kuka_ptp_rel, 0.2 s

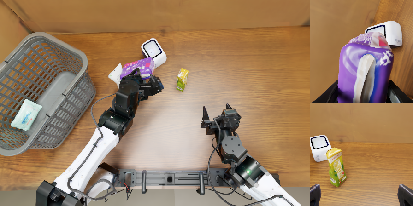R joints 40 25 11 -2 35 10, 247 -169 198, 98 9 -17, 9 -100 0, 84. L joints -26 69 47 -2 -15 60, 370 115 239, 90 -16 -40, -43 -32 -84, 45. Camera 28 35 899, 33 3 -94, -1 -100 -4

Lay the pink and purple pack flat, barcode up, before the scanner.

R: GRIP(85.5)
L: PTP_REL {A1 -0.86, A2 3.07, A3 -3.83, A4 7.64, A5 -0.21, A6 4.06}
L: GRIP(40.4)
